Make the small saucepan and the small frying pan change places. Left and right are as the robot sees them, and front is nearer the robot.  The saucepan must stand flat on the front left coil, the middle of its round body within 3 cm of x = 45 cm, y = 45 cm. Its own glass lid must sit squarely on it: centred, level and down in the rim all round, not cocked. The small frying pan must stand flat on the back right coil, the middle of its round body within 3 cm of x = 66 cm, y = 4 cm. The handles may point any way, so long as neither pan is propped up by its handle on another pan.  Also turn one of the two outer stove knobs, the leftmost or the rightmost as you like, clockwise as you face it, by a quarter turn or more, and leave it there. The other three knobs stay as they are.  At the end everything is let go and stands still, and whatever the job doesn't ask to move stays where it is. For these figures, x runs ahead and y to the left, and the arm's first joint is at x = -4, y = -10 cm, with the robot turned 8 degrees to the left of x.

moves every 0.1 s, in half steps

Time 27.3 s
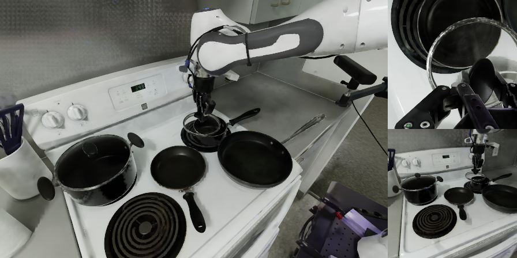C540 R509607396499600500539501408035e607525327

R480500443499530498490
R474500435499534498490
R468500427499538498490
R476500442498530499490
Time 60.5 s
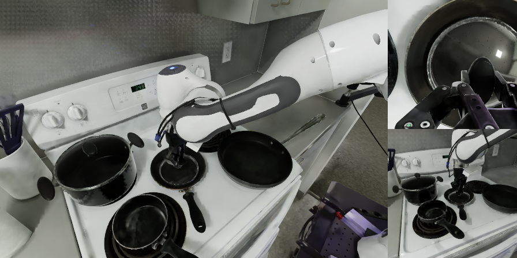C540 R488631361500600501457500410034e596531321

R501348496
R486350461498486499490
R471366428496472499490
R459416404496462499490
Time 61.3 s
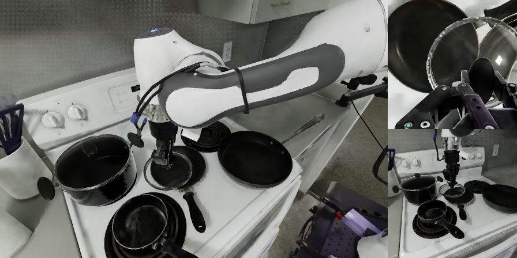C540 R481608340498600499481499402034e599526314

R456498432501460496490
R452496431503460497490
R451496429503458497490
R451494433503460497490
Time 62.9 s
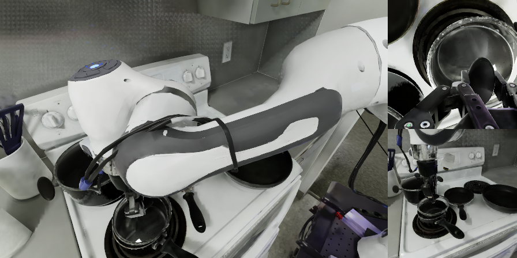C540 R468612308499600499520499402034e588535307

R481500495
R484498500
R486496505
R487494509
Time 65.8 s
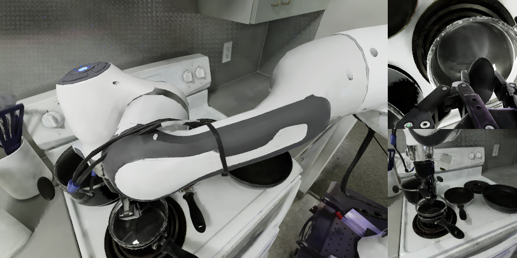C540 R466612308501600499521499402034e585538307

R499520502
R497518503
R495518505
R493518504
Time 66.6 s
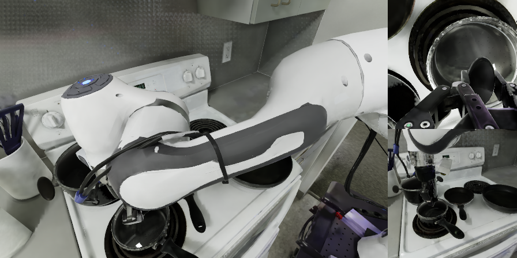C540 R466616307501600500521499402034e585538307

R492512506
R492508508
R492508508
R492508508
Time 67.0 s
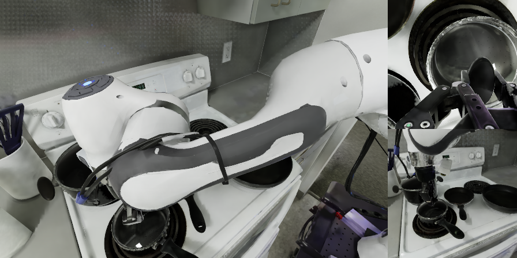C540 R466617308501600500521499402034e585538307

R494508507
R495506505
R496502501
hold
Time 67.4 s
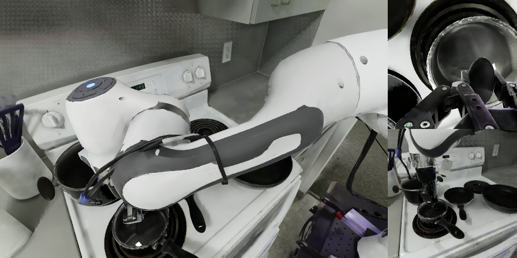C540 R466618308500600500521500402034e585538307

hold
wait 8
R499500498500498500526
R498500499500498500526
R500502500500498500526
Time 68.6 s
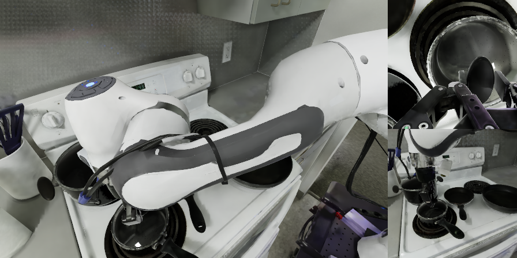C540 R465618308500600500521500402041e585538307

R500502500501500498519
R502506501501500498509
R502506501
R504504501
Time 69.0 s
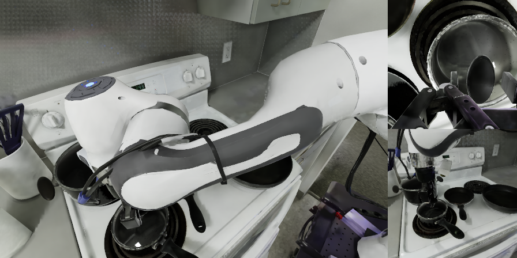C540 R465618308500600499521500402060e585538307

hold
hold
hold
hold
hold
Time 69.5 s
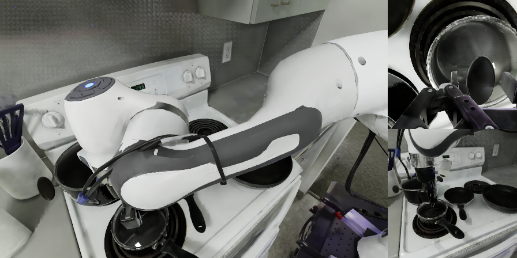C540 R465618308500600499521499402059e585538307

hold
hold
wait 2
R502470501
R501442502
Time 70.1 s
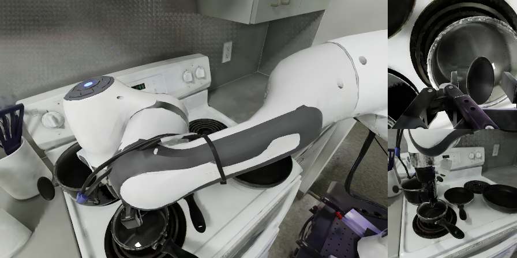C540 R465617308501600500521500402059e585538307

R522432518507490504500
R545432535512480509500
R553450535513480507500
R573474546514476510500
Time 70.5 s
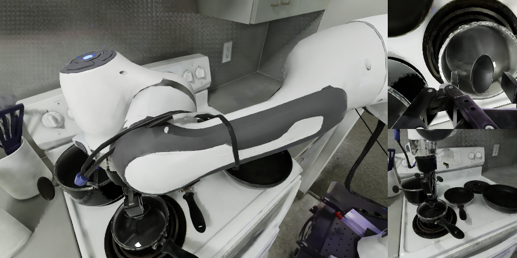C540 R467607312497600504528505404059e589533307

R585492554518472511500
R582506549516476510500
R594512550518474511500
R600512551519472513500
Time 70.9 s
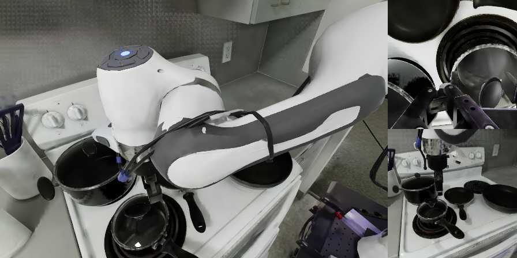C540 R475607319492599511540514409059e599524307

R594510544517474513500
R601512548517474513482
R605514551519472513482
R593516546517474513485
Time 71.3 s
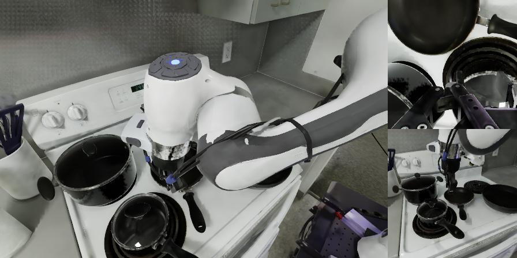C540 R484609327485597518551524417044e610517306

R597520547517474513495
R599522549519472515500
R590520543517474515500
R592522543517474515500
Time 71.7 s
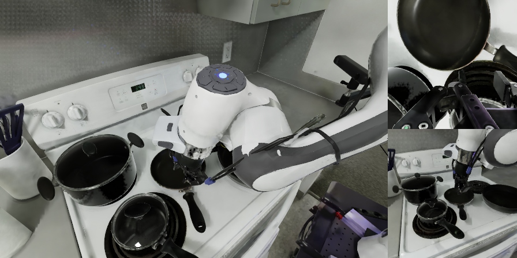C540 R493612334477594524560533427041e619512304

R587520538515476512500
R580518534513478512500
R573514530511482511500
R555506519508488508500
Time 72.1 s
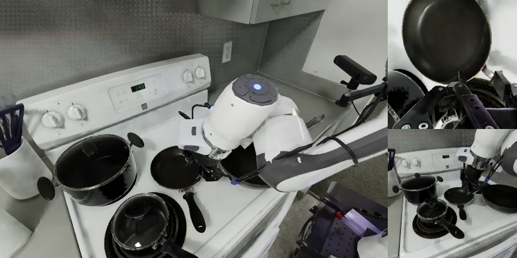C540 R501615339471592527566540436041e626510303

R550504515506490508500
R543502511506492508500
R540502513506492508500
R538504512506492508500
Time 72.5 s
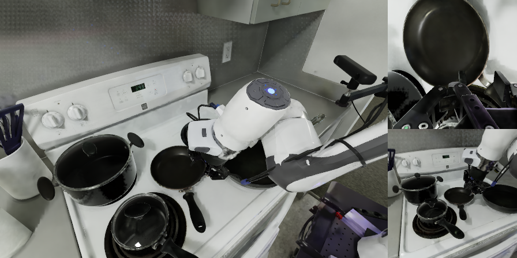C540 R504616341468591528568542440041e629509302

R538504512504492507500
R536502512504492507500
R536502512504494507500
R532500511504496507500
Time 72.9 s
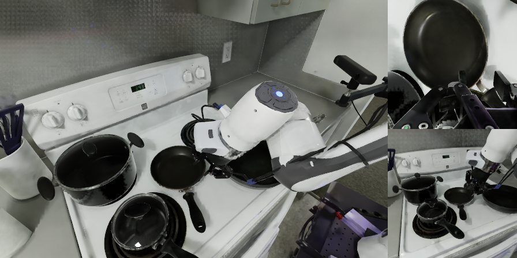C540 R506617343467590529570544443041e630509302

R530498506502498507500
R524496502500498506500
R520496501500498506500
R520496501500500506500
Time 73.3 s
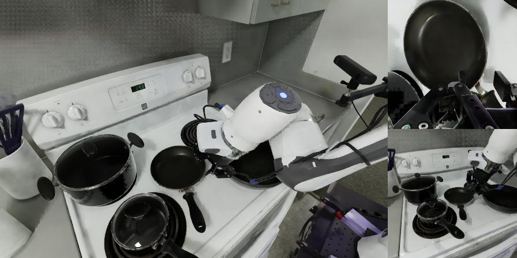C540 R508617343466589529570545445041e631508301

R520496501
R518496501
R515496500
R507496498
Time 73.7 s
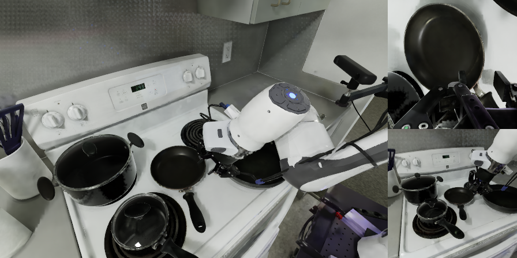C540 R510617344464588529569547445041e633508300

hold
hold
R494502498
R496504499
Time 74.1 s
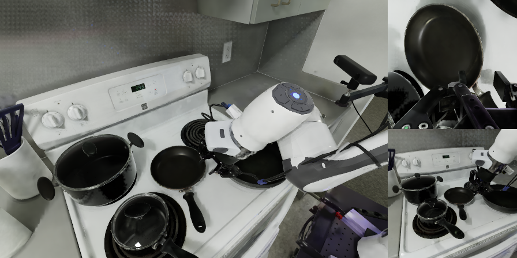C540 R511616343463588530569547445041e634508300

R496502501
R496502501
R496502501
R496502501
R496502501
R496502501
R496502501
R496502501
R496502501
R496500501
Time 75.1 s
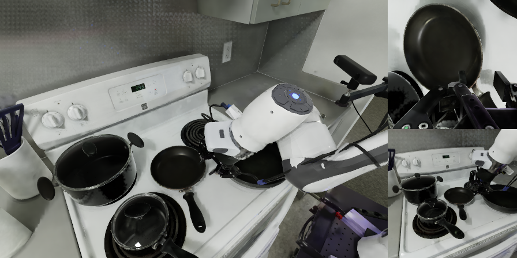C540 R511617343463588530569547445041e634508300

R496500501
R496498501
hold
hold
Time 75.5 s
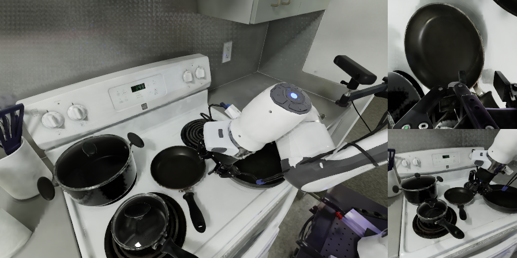C540 R510617344463588529569547445041e633508300

hold
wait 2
R495530503
R490560506
R488564507
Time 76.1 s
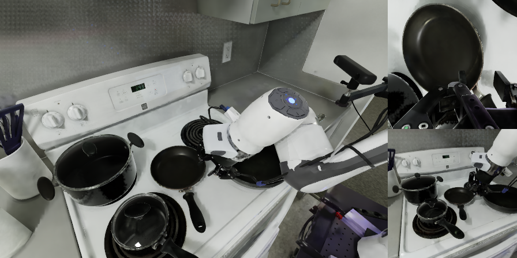C540 R510620344464588530569547445041e631508302

R481574507
R479568509
R478562511
R480552511
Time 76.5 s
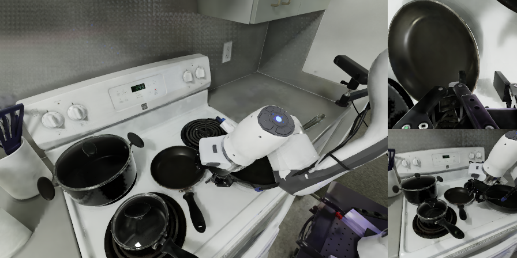C540 R508631345464589530569546444041e624511306

R483542510
R483532510
R485526510
R485520509
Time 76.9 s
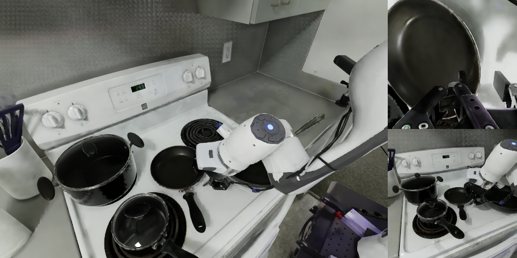C540 R506636346464589530569546444041e620513310

R488518507
R488518507
R488518505
R491514504
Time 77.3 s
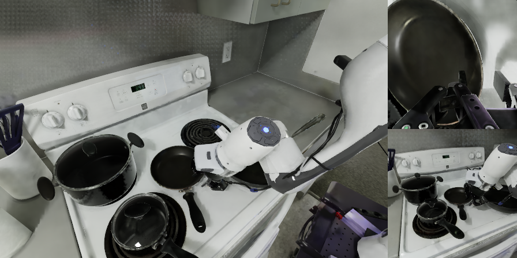C540 R505638347464589530569546444041e618514311

R491510502
R494504500
R496500499
R496500499
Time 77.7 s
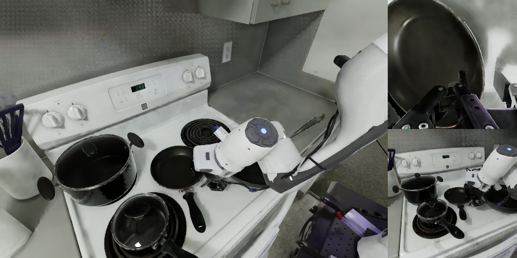C540 R505639347464589529569546444041e617515312

hold
hold
hold
R501500498500498500460
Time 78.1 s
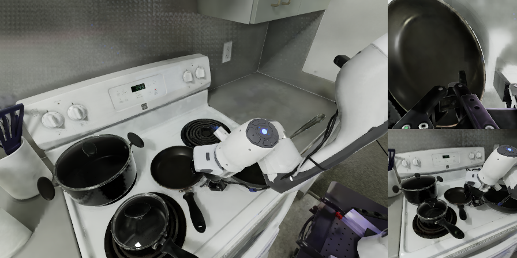C540 R504639347463588530569547445040e616515312

R501500498500498500460
R500500500500500500461
R502500501500500500471
R502500501500500500481
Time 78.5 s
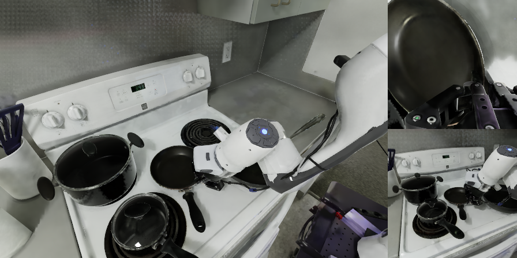C540 R504639347463588529569547445007e616515312

R502500501500500500491
R502498501500500500495
R502498501500500500495
R502498501500500500495
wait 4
R502466501
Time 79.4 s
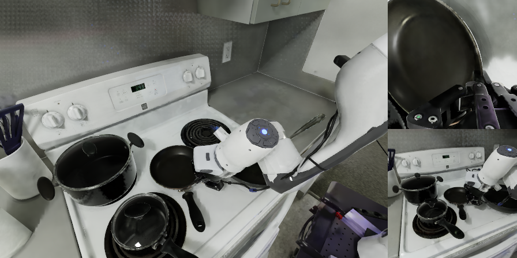C540 R504640347463588529569547445004e617515311

R502434501500502500495
R502392515500512500495
R505356528502520499495
R510366556504530499495
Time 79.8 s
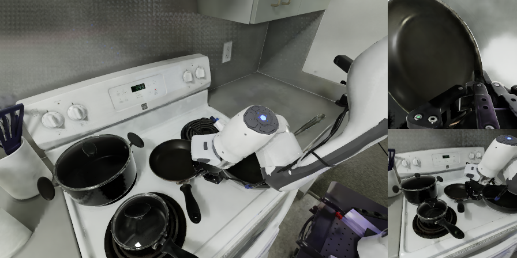C540 R504630350465589531565546439004e620513309

R511392575504538499495
R512432565502532499495
R510466573498538499495
R506484578498542499495
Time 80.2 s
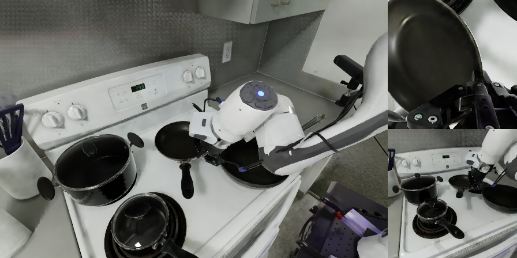C540 R506620360471588538554547431004e624511307

R501488565498536501495
R499490574499538502495
R501490583500542500495
R499488568502536501495
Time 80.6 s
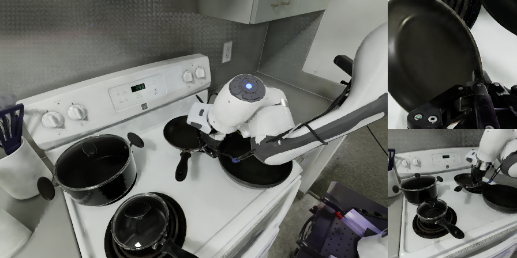C540 R509621370479589541540546421004e622512310

R504488578502538501495
R509488583502542501495
R507488566502534499495
R512490573502538499495
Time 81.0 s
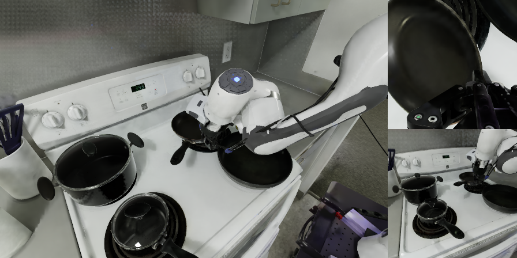C540 R511621380487589544525546415004e619514313

R516492579502542499495
R510492563504534499495
R509514558504532499495
R508532550504530499495
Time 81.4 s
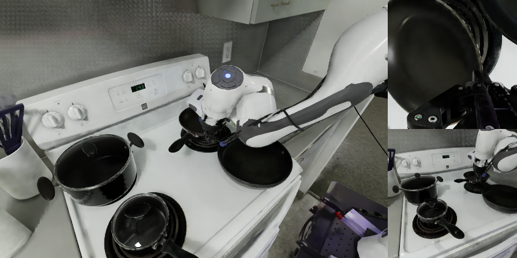C540 R515623388494589546510546412004e617516315

R504534540502526499495
R499538529502518499495
R493534519502512499495
R491528512502508499495
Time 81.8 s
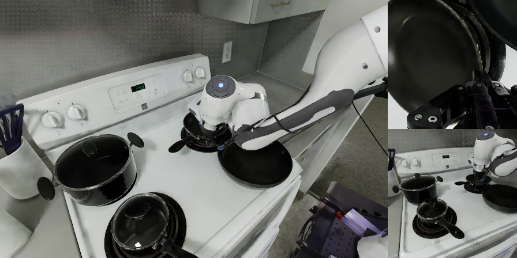C540 R516631392499589545503545411004e613518318

R489524510504506501495
R487516509
R487506509
R488502507
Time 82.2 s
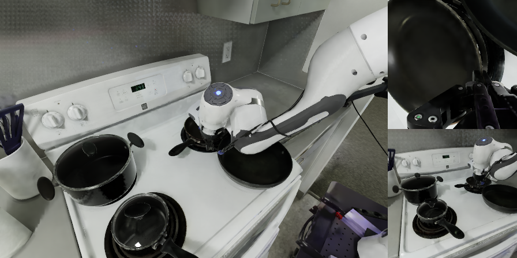C540 R516635392500589546501546411004e611520320

R488502507
R488504507
R488506505
R488508505
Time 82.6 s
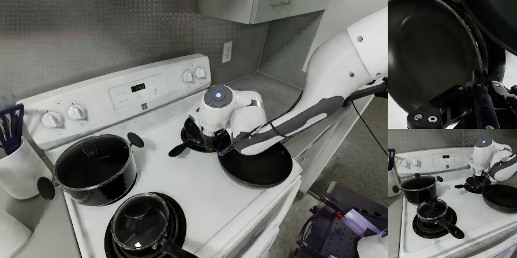C540 R516636392499589546501546411004e610520320

R489506503
R489506503
R489506501
R489506501
R489506501
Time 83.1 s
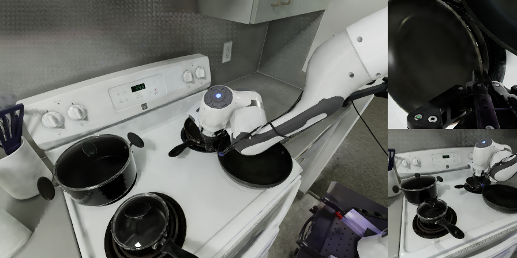C540 R516636392499589547501547411004e610520320

R491506502
R491506502
R493504502
R496504501
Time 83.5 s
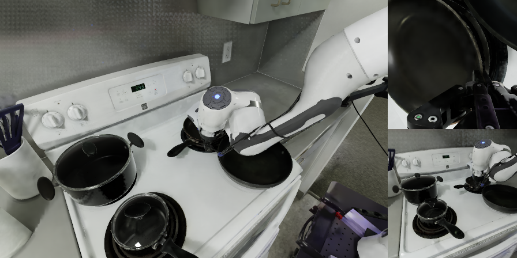C540 R515637393499588547501547412004e609521320

R498504499
R500504500
R502504499
R502504499
R502504499
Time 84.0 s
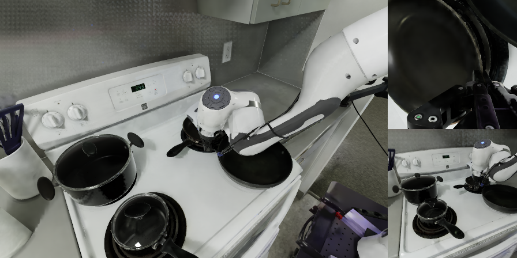C540 R514637393499588547501547412004e609521321

R502504499499500498537
R502504499499500498537
R502504499499500498536
R502498499498500499527
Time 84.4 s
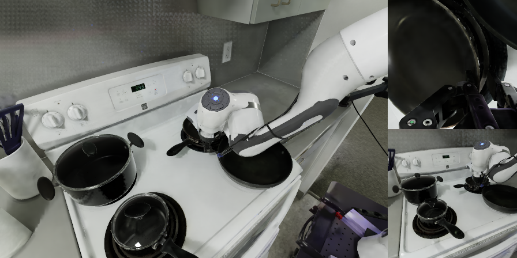C540 R515638393500588547501547412028e609522321

R500492500500500500518
R502490501500500500508
R502492499
R505494497
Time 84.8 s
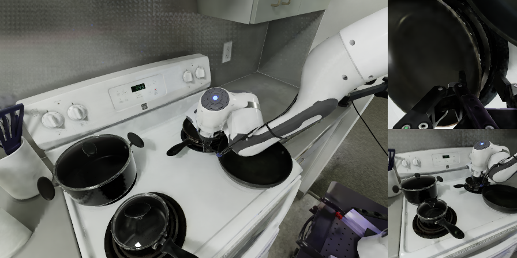C540 R514638393499588547501547412041e608522321

R505494497
R505494497
R505494497
R505496497
R507498496
R507470483
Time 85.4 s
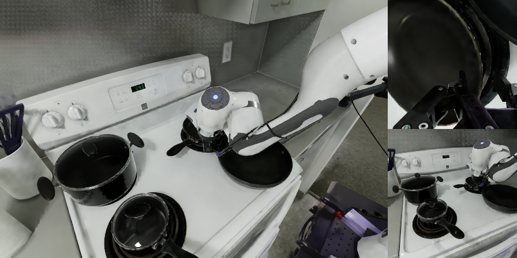C540 R514637393499588547501547412041e609521320

R506440469
R506404469496506507504
R509380473496512515500
R514390502495520528500
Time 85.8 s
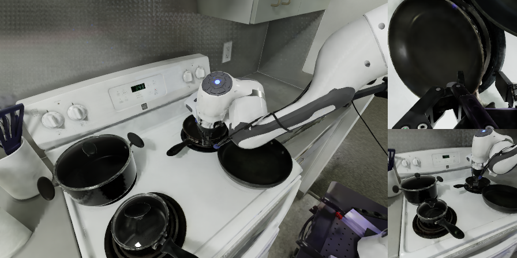C540 R513626391498588547497547412045e613518318

R521414528493526533500
R525442548492530539500
R520460563491532543500
R516470566490534547500
